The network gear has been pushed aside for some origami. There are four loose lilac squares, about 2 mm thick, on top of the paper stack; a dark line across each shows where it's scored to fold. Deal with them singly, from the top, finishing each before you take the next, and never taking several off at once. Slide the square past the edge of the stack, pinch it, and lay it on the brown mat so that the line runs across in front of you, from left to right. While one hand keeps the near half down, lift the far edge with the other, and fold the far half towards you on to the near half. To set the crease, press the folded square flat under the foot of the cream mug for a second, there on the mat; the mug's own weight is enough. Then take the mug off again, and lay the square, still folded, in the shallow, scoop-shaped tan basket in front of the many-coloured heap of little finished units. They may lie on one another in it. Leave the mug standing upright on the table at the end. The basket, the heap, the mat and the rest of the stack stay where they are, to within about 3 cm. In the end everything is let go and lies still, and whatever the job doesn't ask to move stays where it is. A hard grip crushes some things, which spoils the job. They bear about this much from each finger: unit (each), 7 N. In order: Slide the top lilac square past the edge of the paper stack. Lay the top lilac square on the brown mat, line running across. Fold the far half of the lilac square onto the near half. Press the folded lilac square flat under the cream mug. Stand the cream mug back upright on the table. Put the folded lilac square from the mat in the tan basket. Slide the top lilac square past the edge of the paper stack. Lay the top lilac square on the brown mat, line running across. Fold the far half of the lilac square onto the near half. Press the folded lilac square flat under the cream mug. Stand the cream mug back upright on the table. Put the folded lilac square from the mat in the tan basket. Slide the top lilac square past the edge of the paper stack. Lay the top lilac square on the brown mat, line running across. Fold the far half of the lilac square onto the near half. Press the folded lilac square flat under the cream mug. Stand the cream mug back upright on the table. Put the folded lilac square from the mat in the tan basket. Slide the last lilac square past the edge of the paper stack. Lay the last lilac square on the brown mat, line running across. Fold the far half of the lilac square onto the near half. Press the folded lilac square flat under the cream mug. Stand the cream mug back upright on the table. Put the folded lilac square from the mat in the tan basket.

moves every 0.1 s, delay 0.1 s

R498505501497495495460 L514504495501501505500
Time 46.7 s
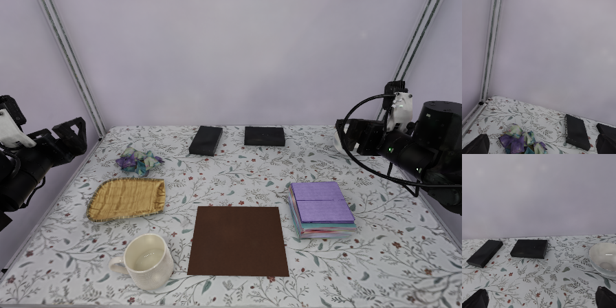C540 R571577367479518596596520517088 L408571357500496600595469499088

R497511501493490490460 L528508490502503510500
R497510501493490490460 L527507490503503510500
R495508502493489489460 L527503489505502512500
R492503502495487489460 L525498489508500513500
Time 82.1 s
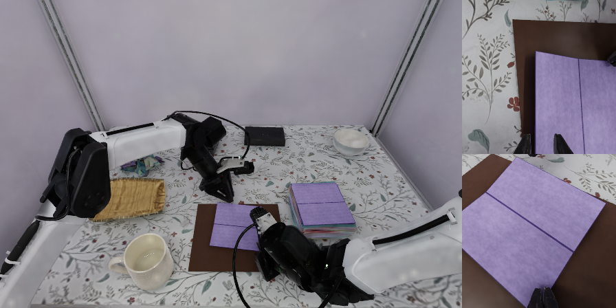C540 R516643329463564567587499550000 L499634357553581474489477403017

R496502500
R496502500
R496502500
R496502499
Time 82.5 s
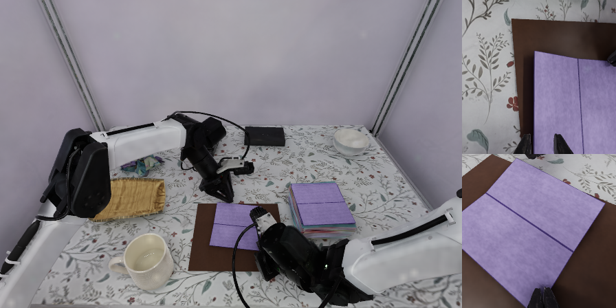C540 R516643329463564568587498549000 L499634357553581474489477403017

R497502499
R498502498
R498502498
R499502498
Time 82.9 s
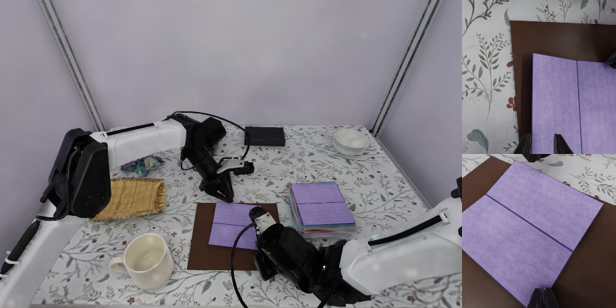C540 R515643329463563569588499548000 L499634357553581474489477403017

R499502498
R499502497
R500502498
R500501498
R500501498
R500501498
R500501498
R500501498
R501502497 L500498500
R502502495500500500500 L500496500
R503501493 L500496500
R504502490 L500497500
R507502490
R509502489
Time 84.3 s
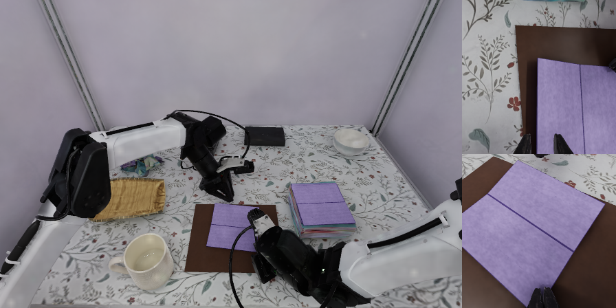C540 R514643328462563568587499549000 L499634357553581474489477403017

R510502492
R510501494
R509495497501501500500
R508491499501501501500
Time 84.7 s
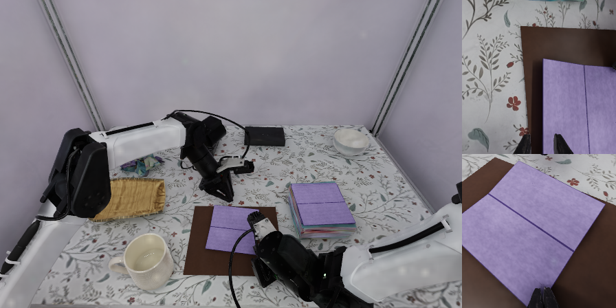C540 R514643326461562568587500549000 L499634357553581474489476403017

R507487499502501502500
R506485501502502503500
R504483502503502504500
R503480504504502505500
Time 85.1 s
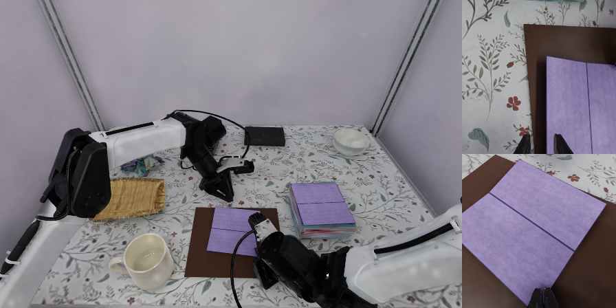C540 R515643325461564567586500550000 L499634357553581474489476403017

R501478505505502506500
R500475506506502507500
R499475507506502507500
R498475507506503507500
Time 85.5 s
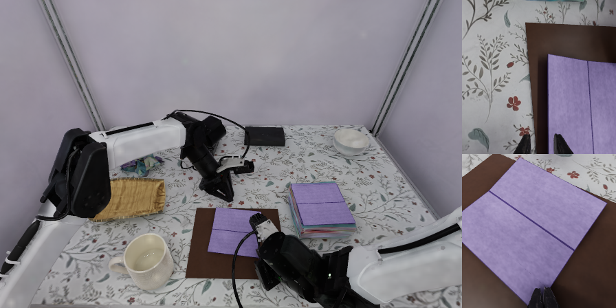C540 R515643324462565566586500551000 L499634357553581474489476403017

R498475508506503508500
R497475508507503508500
R497475509507503508500
R497475509507503508500
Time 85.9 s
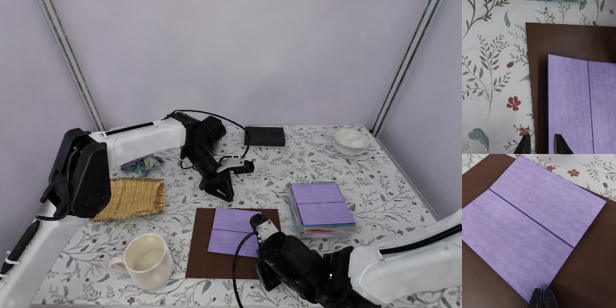C540 R516642323462565565586500551000 L499634357553581474489476403017

R497476509507503508500
R497481509506503506500
R499489508504503504500
R500496505502502501500
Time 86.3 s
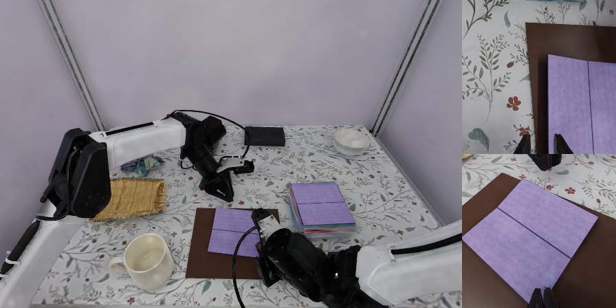C540 R515637324458560569587503550000 L499634357553581474489476403017

R501499503
R501501502
R501501501
hold
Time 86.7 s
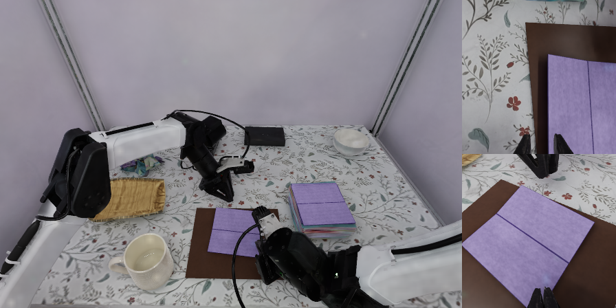C540 R515636325459558570587503549000 L499634357553581474489476403017

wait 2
R494503506
R490505510
R489505511
R492509508499499498500
R495511504498499497500
R496510502498499498500
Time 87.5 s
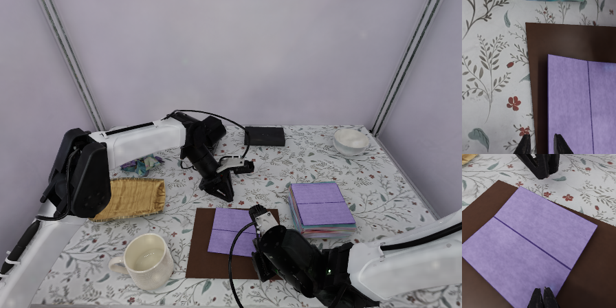C540 R513637327460559570588502548000 L499634357553581474489476403017

R496511502498499497500
R497511501498498497500
R497512501498498497500
R498513501498498497500
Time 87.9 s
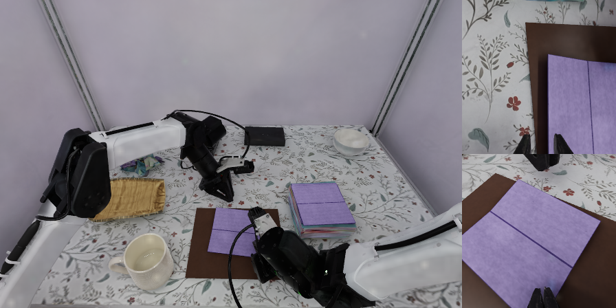C540 R513640327461560570588501548000 L499634357553581474489476403017

R498513501498499497500
R498511501498498497500
R497508501
R496505502
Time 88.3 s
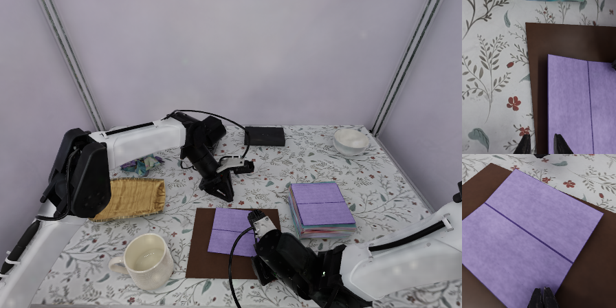C540 R514642327463562569588499548000 L499634357553581474489476403017

R496505502
R496505502
R496505502
R497504501
R498504499
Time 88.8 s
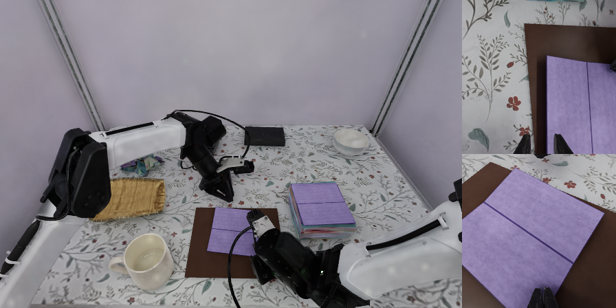C540 R513643327463562569588499548000 L499634357553581474489476403017

R500504498
R500504498
R500503498
R501504498
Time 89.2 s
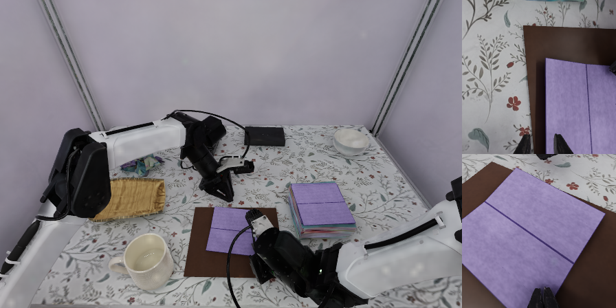C540 R513643328462562569587499549000 L499634357553581474489476403017

R501503498
R502503498
R502503498
R502503498
R502503498
R501502499 L497509498497500500500
R501502500500500500500 L494518496493500501500
R500502500 L491524494491500501500
R500502500 L489529494489499502500
R501502500 L489524492491499502500
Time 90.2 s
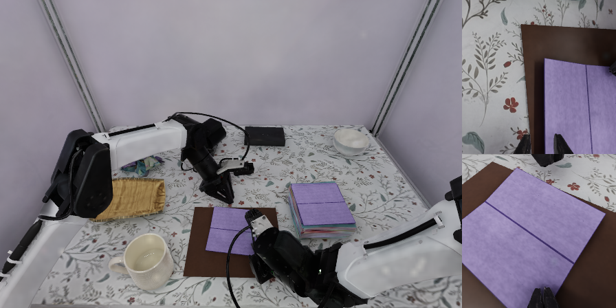C540 R513643328462562569587499549000 L498636357553580471489473404017

R501502500 L491516489494500502500
R502502500 L493510486496500501500
R502502500 L495505486
R503502500 L499495488
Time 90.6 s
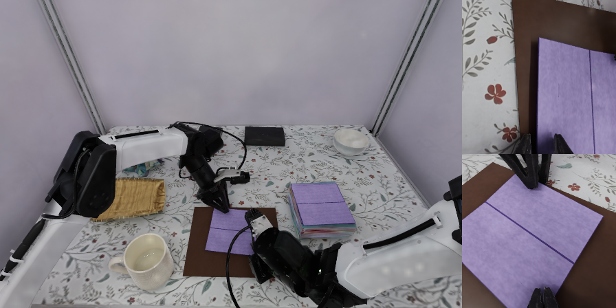C540 R512643328461562569587500549000 L496642354552579466490466407017

R504502500 L499491491
R504502501 L499482487495500501506
R505502501 L499472483489500502506
R506502501 L498462474483500503507
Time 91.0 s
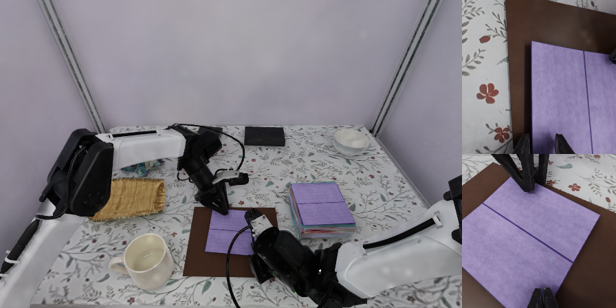C540 R512643328461562568587500550000 L495641352552578465490465407021

R506502500 L498459467479500503500
R507502500 L494474457475500505505
R507502500 L492486452472500507500
R508502500 L492496452478500507500
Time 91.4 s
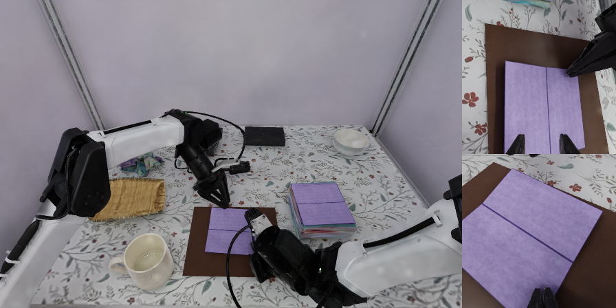C540 R512643328460562568587501550000 L496629347553572455489453412027

R509502500 L493501453485500505500
R505487502502501503500 L494503464492499504500
R501473504505501507500 L499492479
R500466504506501508500 L506480496505499494500
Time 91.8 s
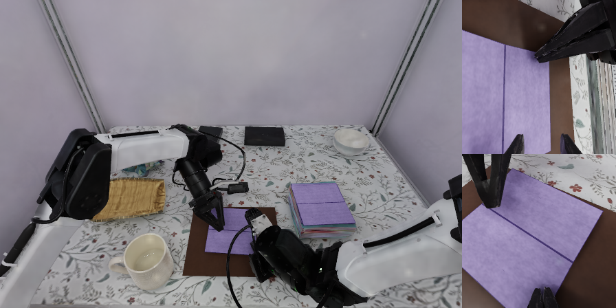C540 R512643328460562568586501550000 L493634333546567442494437423028

R491459497507498510500 L505481499506499494500
R482454489507495511500 L502487495504499496500
R495453486503491505500 L500494491508499496500
R510452485499487498500 L501497488513500496500
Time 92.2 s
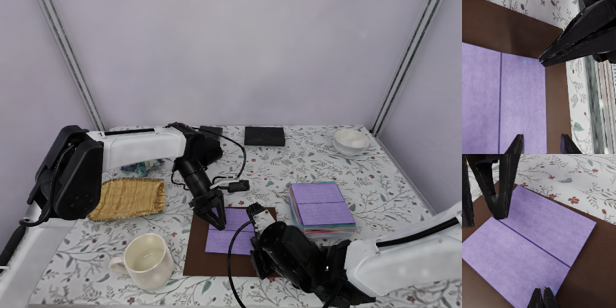C540 R511637327456559568585504552000 L493632333549568445493440420028

R516458490499488496500 L502495490514500495500
R524462493497487491500 L505499494520502498500
R529470493495485486500 L504507496523503501500
R523477493495487488500 L501510498520503503500
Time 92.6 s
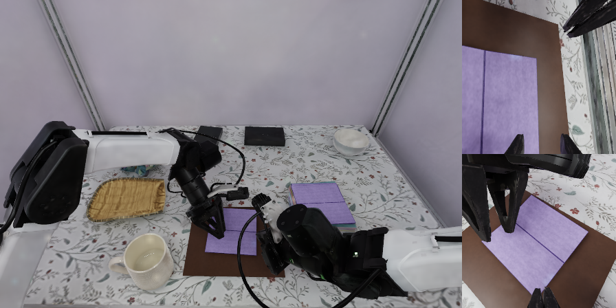C540 R516626325451563561579502562000 L493633328549571450491447415028

R523470498495485489500 L500514497522503505500
R525470501495483488500 L500515499524503506500
R531473510493480484500 L498513500528502508500
R532473516493479484500 L500508502530503508500
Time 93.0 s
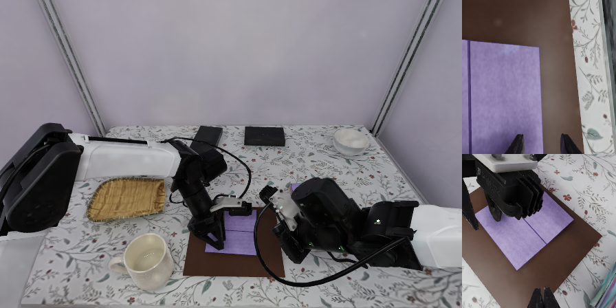C540 R525622326455574549571496570000 L493639324541582459490460409028

R530479519493477483500 L497487507527500506500
R528489521492475483500 L492468512523497505500
R520498512493479486500 L491466513517496503500
R517499510493481488500 L481463510514495504500
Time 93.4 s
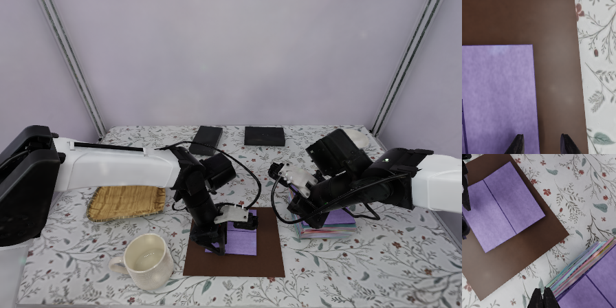C540 R535616337461584537558491581000 L493637323535591476488479403028

R515495510495482489500 L471465506512495505500
R515490518496482490500 L463463504512495506500
R513490516498487493500 L468471501510496505500
R514492514497487492500 L463476502510495506500
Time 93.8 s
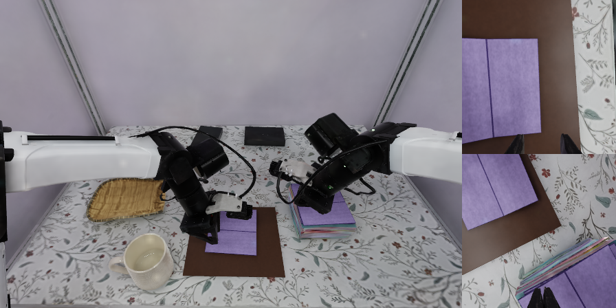C540 R540618342467591525545491589000 L489626324534593486490488401028

R514492513496487491500 L457483503510495508500
R516490520496486490500 L448485502510494509500
R515491516498489493500 L457485504509495507500
R517493513497488492500 L456488504510495506500
